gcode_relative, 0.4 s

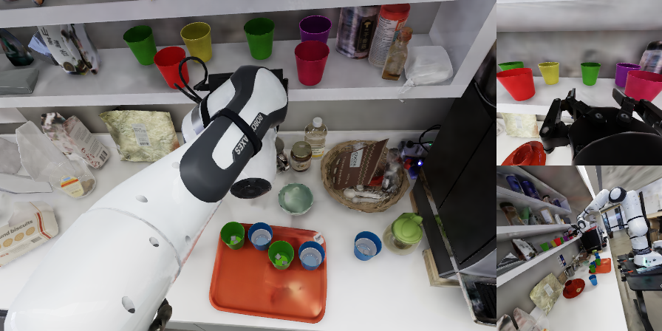R 730 -127 545, 99 4 -13, 4 -100 1, 87. Camera 138 -199 1029, 56 12 -82, 7 -99 -11

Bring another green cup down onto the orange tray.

G91 G1 X71.6 Y0.5 Z-2.6 A0.0 B0.0 C-0.2 S86.5
